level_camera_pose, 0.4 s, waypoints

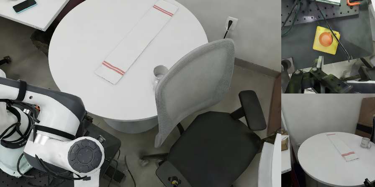R -183 827 176, -21 95 21, 64 -3 76, 88. Camera 1098, 0 90 45, 100 0 0
R454707294479595521564497576088

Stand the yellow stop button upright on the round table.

R449722286479594527580500561088
